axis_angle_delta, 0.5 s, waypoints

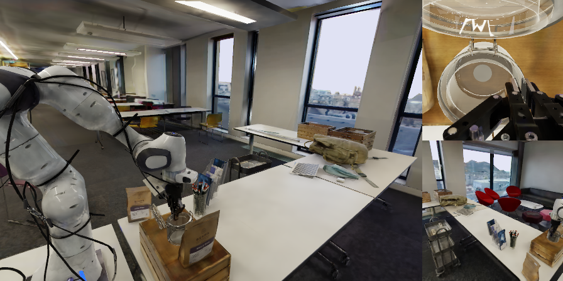R 335 -85 207, 0 1 -100, 2 100 1, 11. Camera 14 -739 717, 58 77 -26, 80 -59 3

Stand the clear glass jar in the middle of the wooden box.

position: 0.2 0.0 0.1; rotation: -0.93 0.29 0.24 0.3; gripper: 0.0
